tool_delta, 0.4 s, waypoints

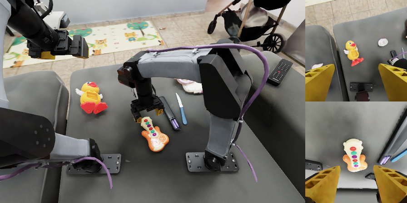R -10 489 270, 10 97 -22, 91 0 42, 70. L -273 264 371, -2 88 47, 100 -1 5, 93. Camera 570, 1 81 58, 100 -1 0

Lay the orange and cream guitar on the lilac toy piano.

R513498495500507500501 L500500500
